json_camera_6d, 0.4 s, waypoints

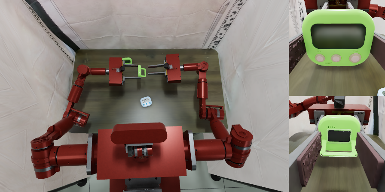R 34 -149 1099, -99 6 9, -3 -95 30, 37. L -35 -142 1115, 100 0 9, 3 95 -31, 68. Camera 1202, -1 -30 -95
{"right": {"position": [0.034, -0.149, 1.099], "rotation": [-0.105, -0.300, -0.948, -0.035, -0.952, 0.305], "gripper": 0.037}, "left": {"position": [-0.035, -0.142, 1.115], "rotation": [0.087, -0.307, -0.948, 0.032, 0.952, -0.306], "gripper": 0.068}}

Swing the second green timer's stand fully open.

{"right": {"position": [0.035, -0.149, 1.098], "rotation": [-0.105, -0.299, -0.948, -0.035, -0.952, 0.304], "gripper": 0.038}, "left": {"position": [-0.041, -0.161, 1.147], "rotation": [0.145, -0.450, -0.881, 0.470, 0.815, -0.338], "gripper": 0.054}}
